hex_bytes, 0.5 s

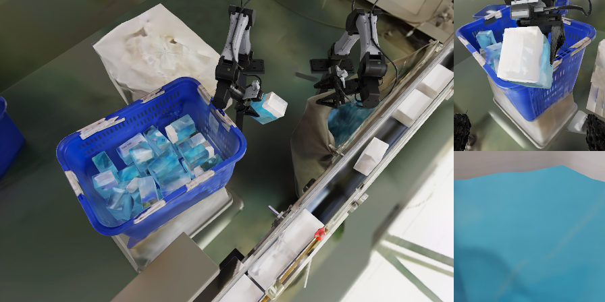R 135 1210 813, 78 57 -25, -33 4 -94, 67. L 349 1101 806, -94 33 -1, 5 17 98, 83. Camera 1303, 0 89 46, 100 0 0

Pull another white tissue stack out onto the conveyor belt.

9237E099490187C646B868008008008008008001B8
